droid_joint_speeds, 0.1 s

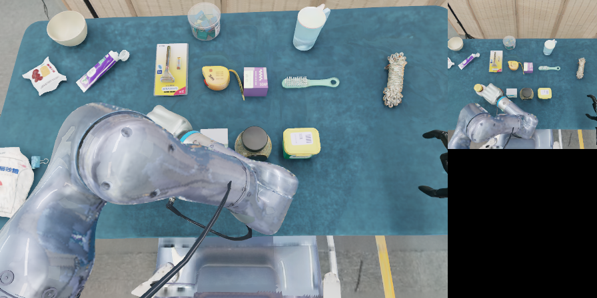R joints 16 -72 -16 -99 -74 101 -2, 310 -379 173, 37 54 -76, 89 2 45, 94, tips -33 75 127, -43 156 129, -41 81 83, -51 85 62, -65 76 51. L joints -120 -101 -10 -73 -83 99 22, 384 128 156, 28 -8 -96, 49 87 7, 36, tips -16 93 118, -5 125 144, 11 77 95, 23 85 78, 40 86 69. Camera 150 0 715, 33 4 -94, 1 -100 -4

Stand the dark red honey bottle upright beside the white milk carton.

[0.00, 0.00, 0.00, 0.00, 0.00, 0.00, 0.00, 0.04, 0.000, 0.000, 0.000, 0.000, 0.000, 0.000, 0.000, 0.000, 0.000, 0.000, 0.000, 0.000, 0.000, 0.000, 0.000, 0.02, -0.07, -0.01, 0.07, 0.02, 0.01, 0.01, 0.90, 0.000, 0.000, 0.000, 0.000, 0.000, 0.000, 0.000, 0.000, 0.000, 0.000, 0.000, 0.000, 0.000, 0.000, 0.000]
